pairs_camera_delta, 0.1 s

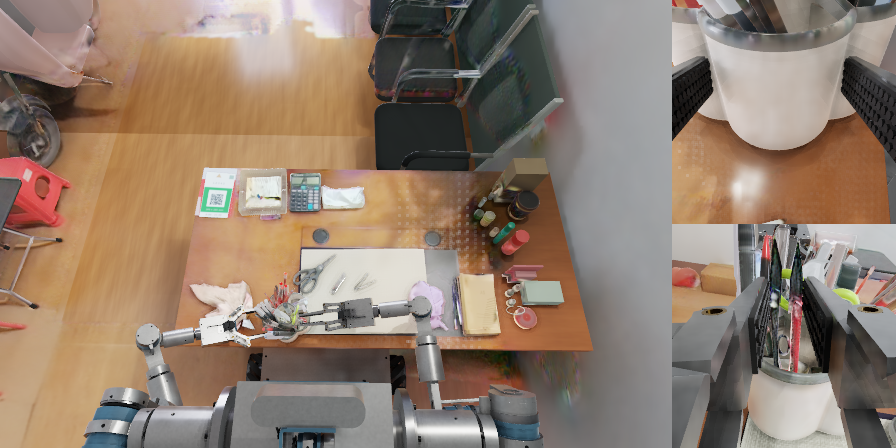R -96 296 1221, -97 16 16, -10 -95 30, 19. L -220 318 1298, 91 -8 41, 26 88 -40, 74. Camera 1365, 0 -41 -91

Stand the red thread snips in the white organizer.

R: position x=+0 y=+1 z=+3 rotation rx=-0.1 ry=+0.2 rz=+0.1 grip=-19 | L: position x=+0 y=+0 z=+0 rotation rx=+0.0 ry=+0.1 rz=+0.1 grip=-18
